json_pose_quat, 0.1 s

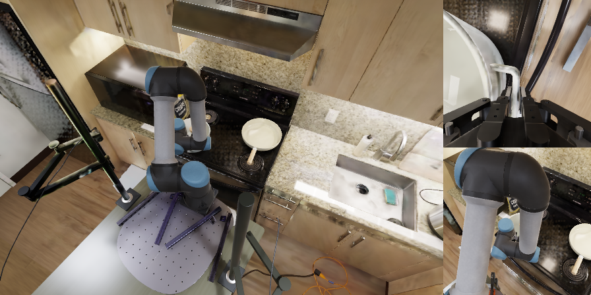R 325 294 178, 15 4 -99, -96 -25 -15, 10. Camera -435 -337 1446, 55 27 -79, 44 -90 0
{"arm": {"position": [0.325, 0.294, 0.178], "rotation": [0.061, -0.788, 0.611, -0.047], "gripper": 0.010}}

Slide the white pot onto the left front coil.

{"arm": {"position": [0.322, 0.293, 0.174], "rotation": [0.058, -0.788, 0.611, -0.048], "gripper": 0.000}}
